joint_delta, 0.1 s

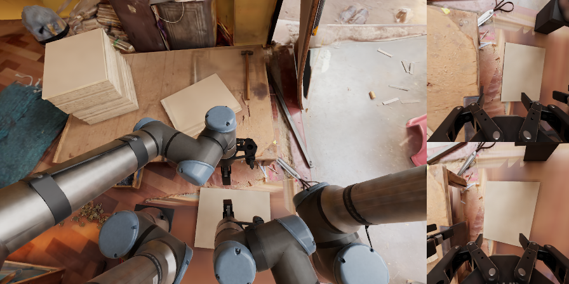R joints 25 -72 -147 -54 76 197, 69 12 322, 23 6 -97, -96 -14 -24, 88. L joints -112 -85 -135 -58 84 60, 241 33 323, -17 -6 -98, -98 -13 18, 88. Camera 77 11 1005, 37 12 -92, 12 -99 -8

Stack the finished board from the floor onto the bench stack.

R633380428654532685500 L383398433666506426500
